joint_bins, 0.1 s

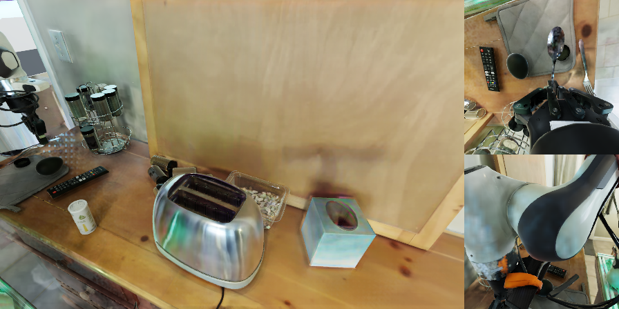R joints 24 11 19 -122 -9 124 56, 402 344 79, -2 -15 -99, 12 98 -15, 10. Camera 81 -555 536, 74 34 -57, 45 -89 5

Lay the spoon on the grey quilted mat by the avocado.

129 121 129 121 131 129 126 0
